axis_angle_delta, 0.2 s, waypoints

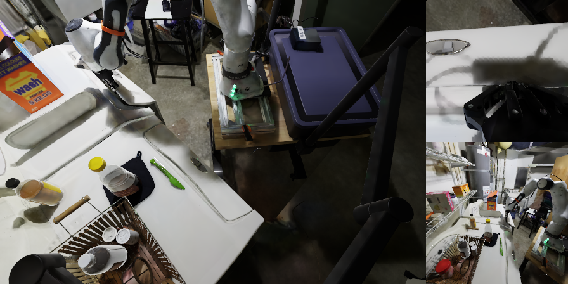R 576 -23 -33, 0 -1 -100, -63 78 0, 0. Camera 166 703 763, -4 -45 -89, -100 9 0

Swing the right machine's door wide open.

position: -4.3 -2.6 0.0; rotation: 0.54 -0.18 0.82 1.0; gripper: 0.0
